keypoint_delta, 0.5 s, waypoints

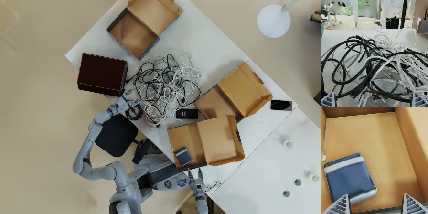R 219 1914 -443, -7 78 62, 99 0 12, 67. L -194 1882 118, 74 38 55, 60 -3 -80, 92. Base. Camera 2033, -2 100 1, 100 2 0

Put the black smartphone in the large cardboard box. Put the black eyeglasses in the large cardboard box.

R538514433572502532569504443 L657502458488521387579508438 B500500500
